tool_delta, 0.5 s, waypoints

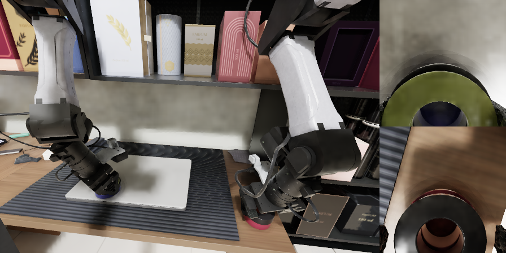R 202 356 317, -8 92 39, 98 0 18, 93. L -235 360 386, 23 92 31, 82 -1 -57, 71. Camera 398, 1 38 93, 100 -4 0

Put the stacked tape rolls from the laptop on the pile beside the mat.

R526503463499507500501 L520497474504504502483
